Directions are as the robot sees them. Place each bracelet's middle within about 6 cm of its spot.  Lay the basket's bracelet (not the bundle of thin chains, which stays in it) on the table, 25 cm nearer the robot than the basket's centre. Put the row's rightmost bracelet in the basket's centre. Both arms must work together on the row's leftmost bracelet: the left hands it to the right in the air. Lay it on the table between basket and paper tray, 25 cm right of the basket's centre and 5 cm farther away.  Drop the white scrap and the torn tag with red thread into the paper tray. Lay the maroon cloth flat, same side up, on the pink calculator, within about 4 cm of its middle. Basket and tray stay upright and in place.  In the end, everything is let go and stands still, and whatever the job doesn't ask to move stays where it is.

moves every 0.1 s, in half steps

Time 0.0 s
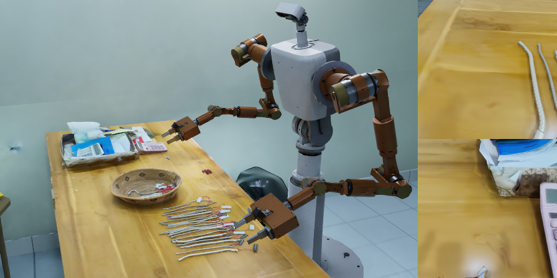C520 R446696780413538468465498594084e583680838 L523696565413538467464497593083e664681619

R493490472503500492462
R486482440504502484462
R475472399504502476482
R470474372505502468500
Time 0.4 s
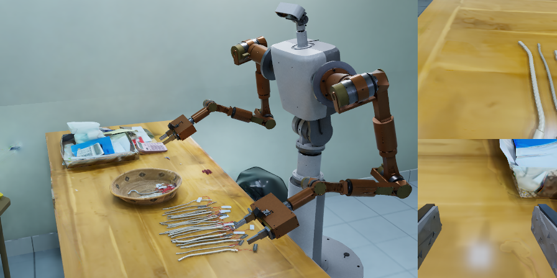C520 R442695767420553473467498594049e572688819 L523696565414538467463497593083e664681619

R464476357506504466500
R463484355506504466500e337518350
R462492352506502466500e333498378
R460496358510500467500
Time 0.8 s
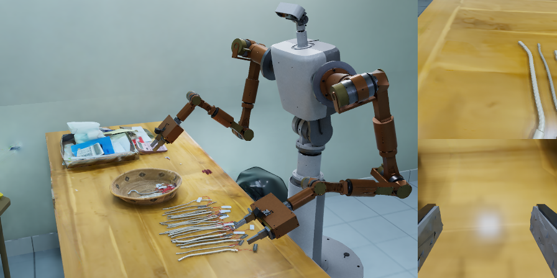C520 R434694740435574480470500596048e540691787 L523696565414538467463497593083e664681619

R464500357510502467500
R467504354508502467500e368444395
R467510356508502467500e367434414
R464512359510500467500
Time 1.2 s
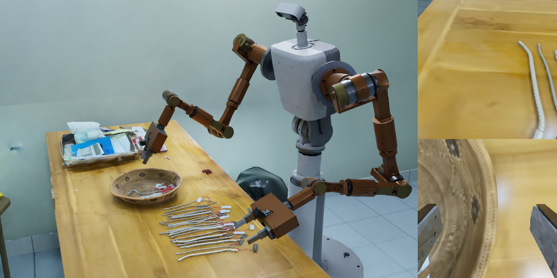C520 R428697714453587486473501596048e517681766 L523696565414538467463497593083e664681619

R466522364510500467500
R470528366510502465500
R478528390508502471500e410402438
R482524415506500479500e422414461
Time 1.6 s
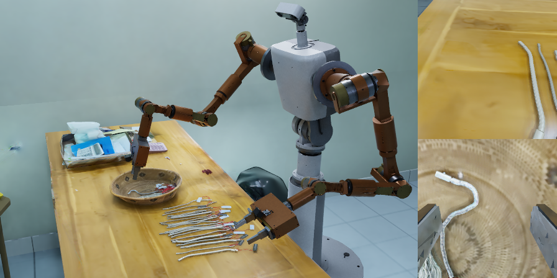C520 R421704687477597494474499597048e497660747 L523696565414538467463497593083e664681619

R488522455502500490500
R499520485
R504520495
R503516497
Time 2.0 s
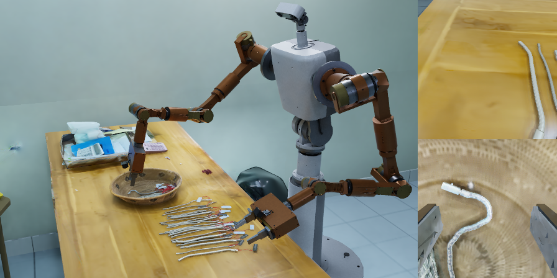C520 R419709684479598495475499597048e493656746 L523696565414538467463497593083e664681619

R502506494
R504500495
R504498495
R502500494
R502500494
R504498495
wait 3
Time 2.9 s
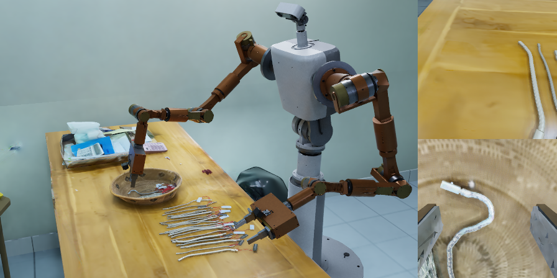C520 R420710684479598495475499597048e493656746 L523696565414538467463497593083e664681619

R504522499500498500483
R511544500500498500483
R508542501500498500493
R504532501
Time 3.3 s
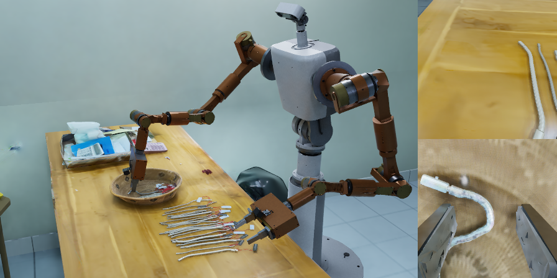C520 R420716684479598495474500597032e494658747 L523696565414538467463497593083e664681619

R500522500
R500516500
R500508500500500500469e491502507
R500502500500500500469e491500507
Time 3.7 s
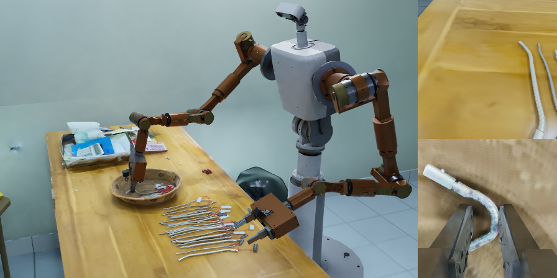C520 R419718685478597495474499597009e494658748 L523696565414538467463497593083e664681619

R500502500500502500488
R512504490
R506502496
R505502498
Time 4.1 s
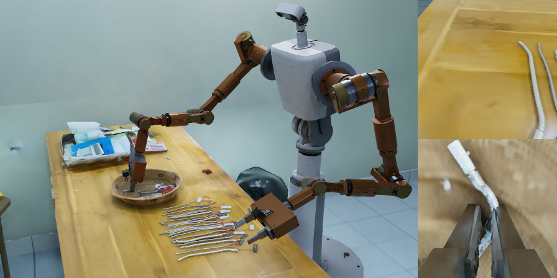C520 R419718685478597496474498597005e494658748 L523696565414538467463497593083e664681619

R505488498
R505476498
R506460500
R510446502e492498505
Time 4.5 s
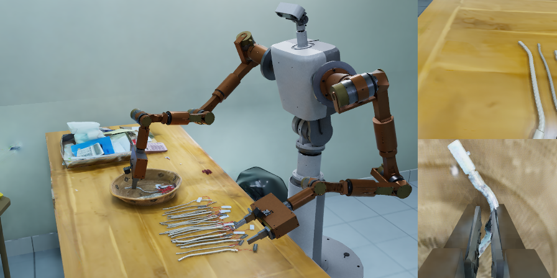C520 R422713685479598496475499597005e494658748 L523696565414538467463497593083e664681619

R515444501e492500505
R514448503
R508472503
R502494501
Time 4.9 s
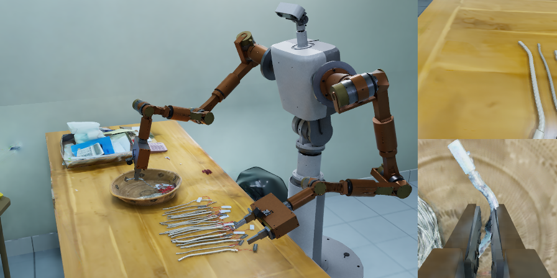C520 R424705685479598495474500597005e494658748 L523696565414538467463497593083e664681619

hold
hold
hold
R508474503499498504497
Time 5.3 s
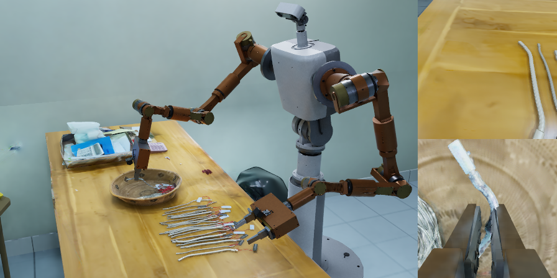C520 R424705684479598495474500597005e494658748 L523696565414538467463497593083e664681619

R513448505497498509497
R525414507494498517497
R535390508494498523497
R553388513493498525497
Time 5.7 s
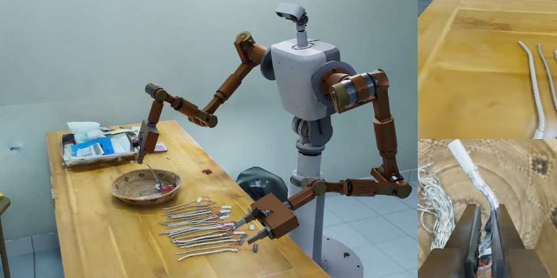C520 R430684687466593491474500596005e498662749 L523696565414538467463497593083e664681619

R569392516493498525497e517526517
R594420523495500513497e515520512
R615444524500498500496
R624470528
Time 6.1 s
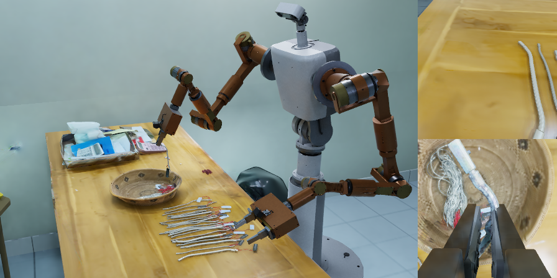C520 R450669692459591489473499596005e503667750 L523696565414538467463497593083e664681619

R629486525501498496496
R630498530502500494496e538524505
R630500528500500494496e534520506
R626514528502498494496
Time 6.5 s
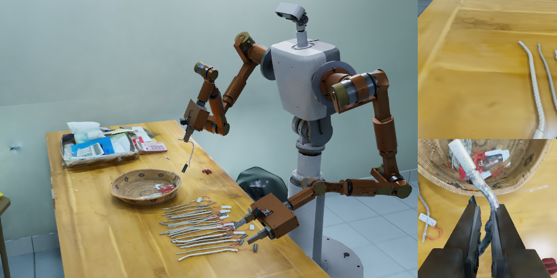C520 R478668698463592490472500596005e513672751 L523696565414538467463497593083e664681619

R626526528502498494496
R611556529502498494496
R597584526502498494497e560554562
R558604517e537552579
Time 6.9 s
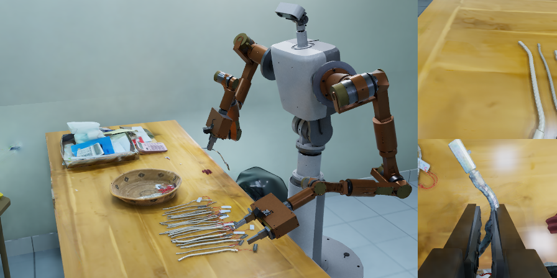C520 R500681702466593490471500596005e526681759 L523696565414538467463497593083e664681619

R522610510
R489608500
R470606494
R459586490e473514550
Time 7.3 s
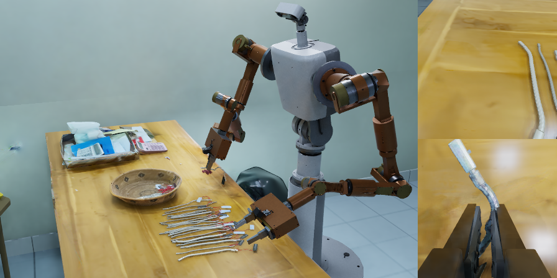C520 R498701701466593489471500596005e531688772 L523696565414538467463497593083e664681619

R460568492e459506538
R455554490
R457548489
R459540490
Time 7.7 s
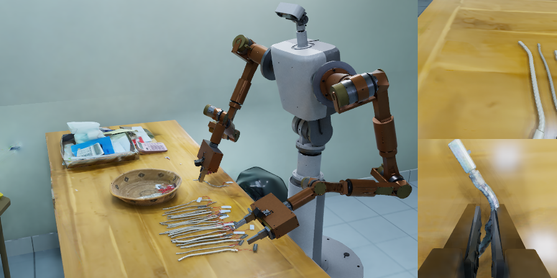C520 R489714699466594490471499596005e525689778 L523696565414538467463497593083e664681619

R461534490e467496509
R479518494501500498533e469496508
R492504499500500500533
R500500500500500500517
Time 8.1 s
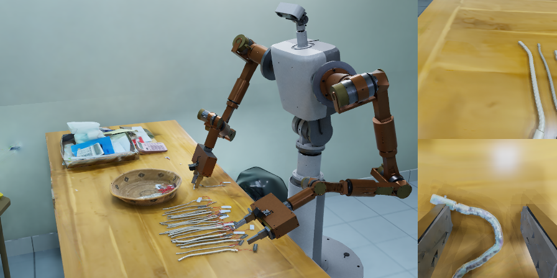C520 R484718699467594491471499596037e520688780 L523696565414538467463497593083e664681619

hold
hold
hold
hold
R506476519502494494500
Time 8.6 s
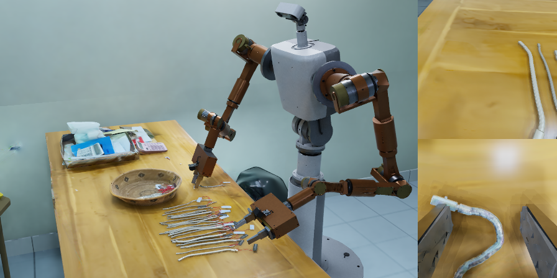C520 R485717699468594491470499595037e519688780 L523696565414538467463497593083e664681619

R512450536505488487500
R522438574509480480534
R535438604513474475534
R538464624513474475515
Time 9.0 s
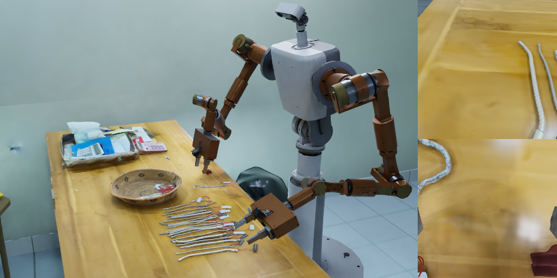C520 R490706713482598493457498590071e515687782 L523696565414538467463497593083e664681619

R540486631511472474500
R533510610510478478500
R526522586509482482500
R513526545505492491500
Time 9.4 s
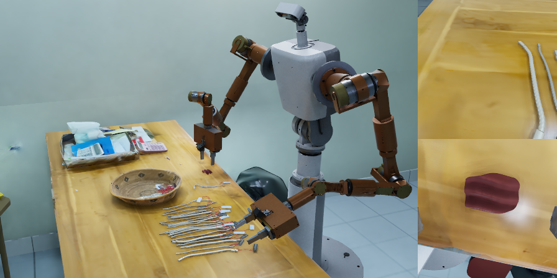C520 R497707735499600499442500581071e514689797 L523696565414538467463497593083e664681619

R504528512
R500522500
R501516503
R500508500
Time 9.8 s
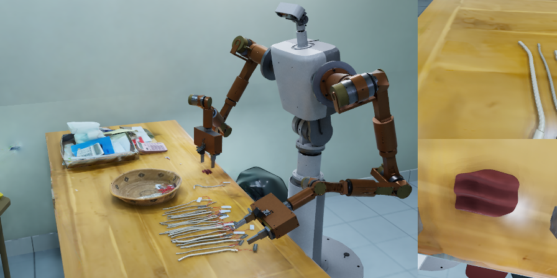C520 R497711737499600499442500581071e516690801 L523696565414538467463497593083e664681619

hold
hold
hold
R498522499500494500500
R497544497500488500500
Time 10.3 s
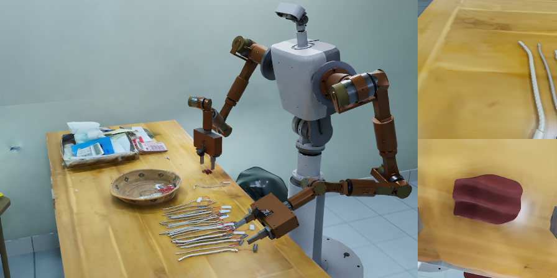C520 R497713736499600499440500580071e517690802 L523696565414538467463497593083e664681619

R498542499501492498500
R499532502
R499522502
R500516500
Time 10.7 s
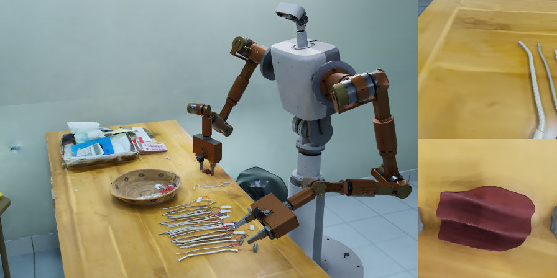C520 R497720736500600499437500578071e518691806 L523696565414538467463497593083e664681619

R500508500500500500468
R500502500499500502468
R499500502502500501485
R499496502500500500492
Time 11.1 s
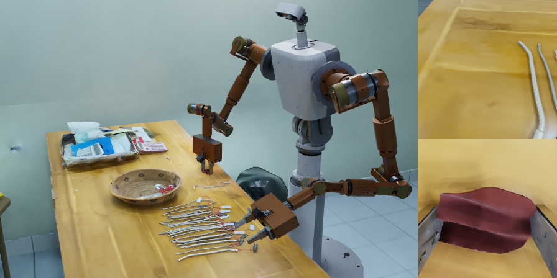C520 R497720736500600499437500578047e518691806 L523696565414538467463497593083e664681619

R500500500500500500492
R500500500500500500492
R500488500
R500476500
R500458500
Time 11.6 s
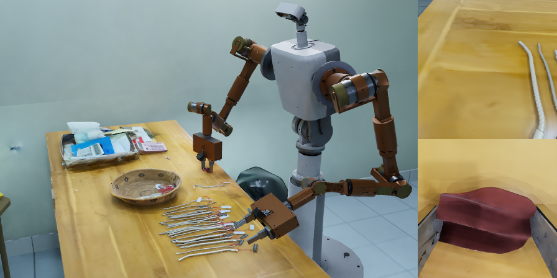C520 R497718738500600501437499578047e517690805 L523696565414538467463497593083e664681619

R500446500
R499444497
R499448497
R499470497
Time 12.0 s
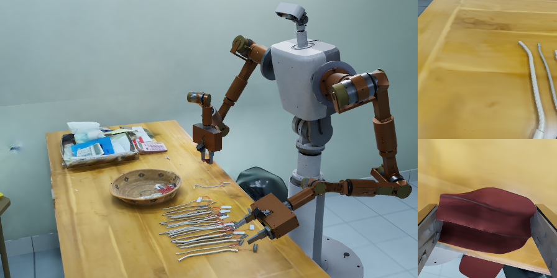C520 R497708738500600501437499578047e513689800 L523696565414538467463497593083e664681619

R499492497
hold
hold
R479496522500506500490
R459492543500512500490
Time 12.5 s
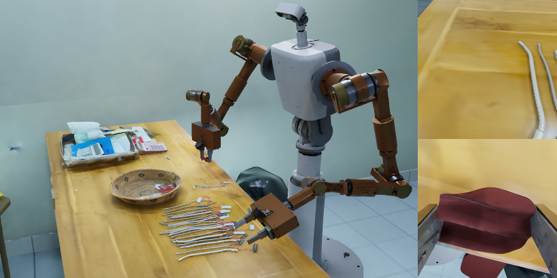C520 R494706739500600500439500580047e511688801 L523696565414538467463497593083e664681619

R433492569500518500490
R416490587500522500490
R407492598502526501490
R405494600502526501490
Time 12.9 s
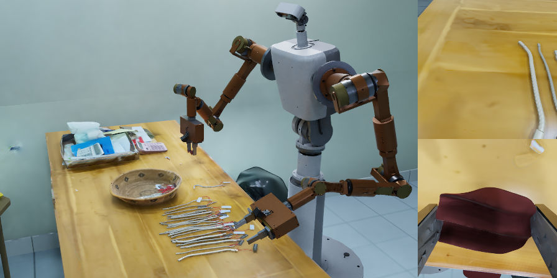C520 R479704755499600500452500588046e507686812 L523696565414538467463497593083e664681619

R405496598500526500490
R405496598500526500490
R407498598500526500490
R406500600500526500490
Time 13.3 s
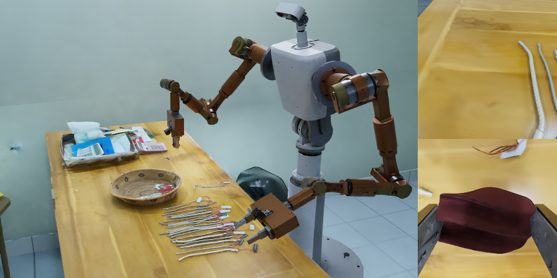C520 R456703778499600500471500596046e501681828 L523696565414538467463497593083e664681619

R406504600500524500490
R405508598502524501490
R408518596502526501490
R409526595500526500490
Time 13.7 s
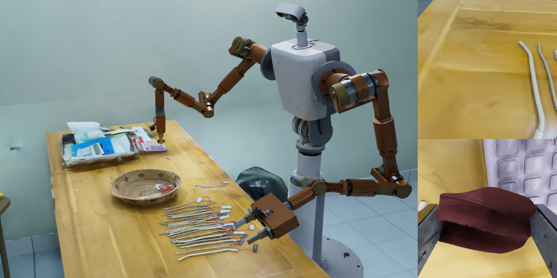C520 R437706798499600500489500599046e498676839 L523696565414538467463497593083e664681619

R427532578500522500490
R444534561500516500490
R474532531500508500490
R495530509
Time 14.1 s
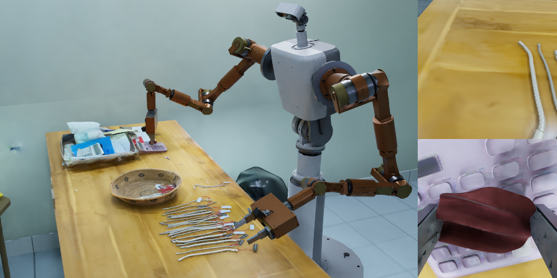C520 R427712809499600501499499600046e497673843 L523696565414538467463497593083e664681619

R502518501501500498521
R500506500501500498521
R498502499500500500508
R500500500
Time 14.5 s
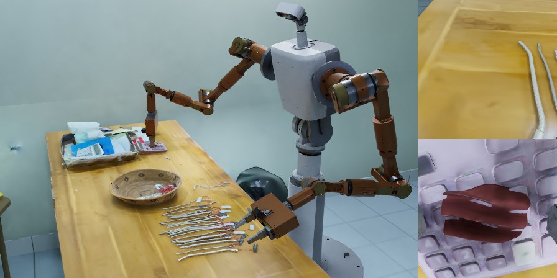C520 R427714809500600501499499600067e497674843 L523696565414538467463497593083e664681619

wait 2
R509476486500512500500
R518452473500526500500
R538444441499540502465
R555446418499552502465
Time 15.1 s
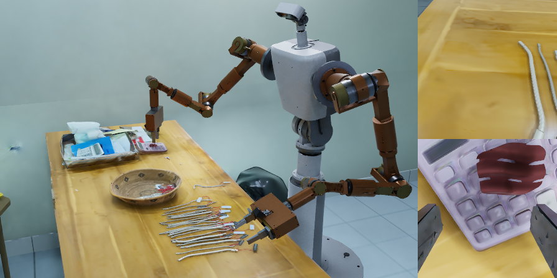C520 R433705801500600501524499597042e497676835 L523696565414538467463497593083e664681619

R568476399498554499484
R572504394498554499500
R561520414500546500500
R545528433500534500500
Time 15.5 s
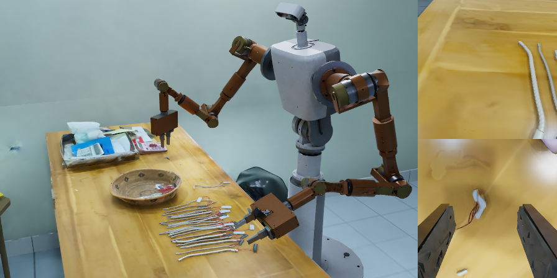C520 R447706781500600500557500582033e503684817 L523696565414538467463497593083e664681619

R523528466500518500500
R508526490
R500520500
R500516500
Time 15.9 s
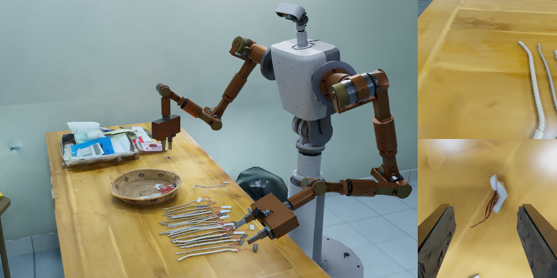C520 R448710779499600500561500579033e507686814 L523696565414538467463497593083e664681619

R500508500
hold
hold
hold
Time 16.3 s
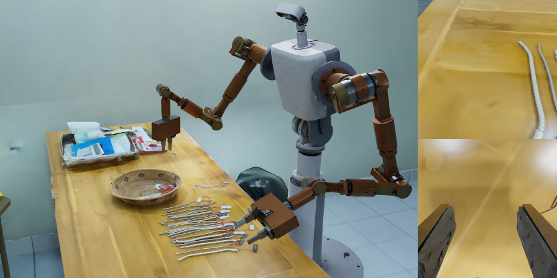C520 R448711779499600500561500579033e508686814 L523696565414538467463497593083e664681619

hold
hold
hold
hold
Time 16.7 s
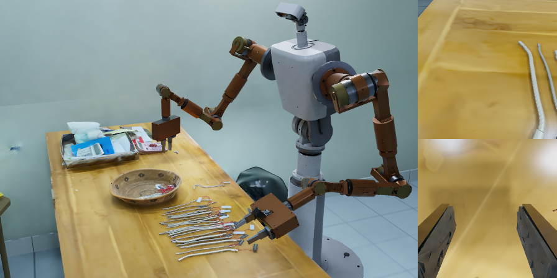C520 R448711779499600500561500579033e508686815 L523696565414538467463497593083e664681619

R510490519500504500500
R520478539500510500500
R532472565500516500500
R542468583500520500500
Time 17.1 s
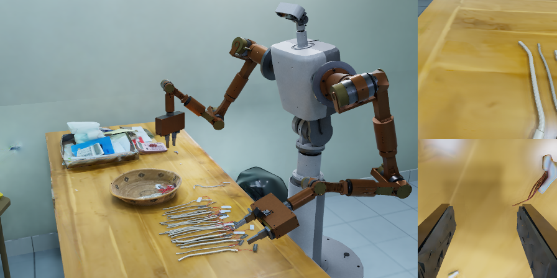C520 R452708786500600500566500575033e510686818 L523696565414538467463497593083e664681619

R537490573500518500500
R529514555500514500500
R515524529500508500500
R505526508
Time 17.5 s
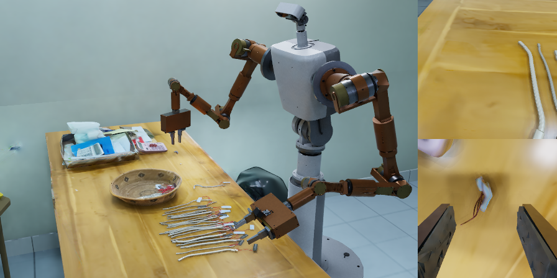C520 R458709798499600500574500568033e518688826 L523696565414538467463497593083e664681619

R502522501
R502516501
R500508500
hold
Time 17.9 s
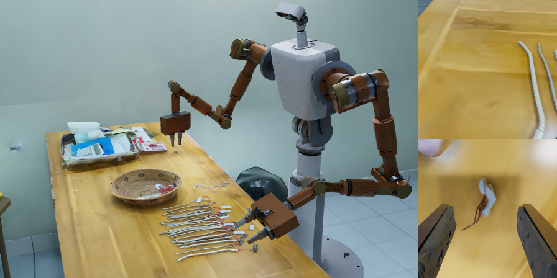C520 R458711798499600500574501568033e521688826 L523696565414538467463497593083e664681619

hold
hold
R502522501500504500500
R504544499500508500500
R504542499
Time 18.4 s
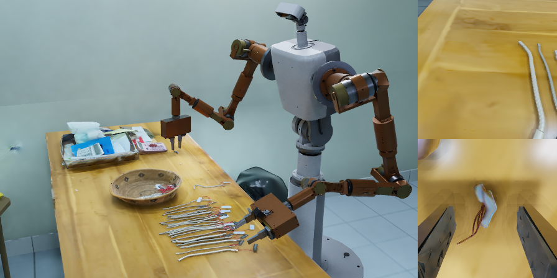C520 R458715798499600500575501566033e523689826 L523696565414538467463497593083e664681619

R502530501
R500520500
R502516501
R500508500500500500467
